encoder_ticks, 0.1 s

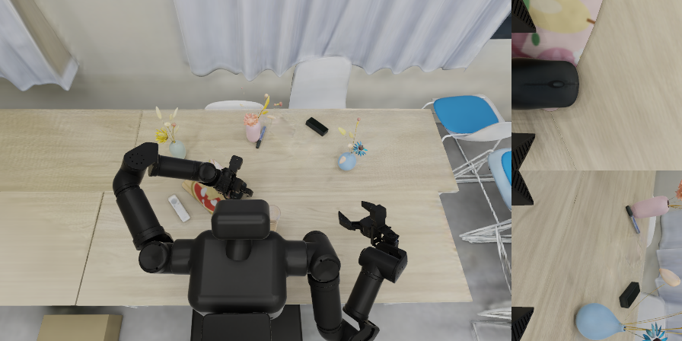R joints 42 -8 -61 -140 -15 40 69, 271 -439 127, 75 35 -57, 41 -91 -3, 108. L joints 77 148 54 -114 144 17 50, 391 37 17, 21 -10 -97, -39 -92 1, 108. Camera -172 -38 1304, 46 -1 -89, 0 -100 1
2526,1956,1351,460,1873,2499,2838,108,2928,3730,2667,747,3688,2240,2621,108

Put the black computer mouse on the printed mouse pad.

2526,1956,1351,460,1873,2499,2838,108,2929,3731,2667,748,3688,2240,2621,104
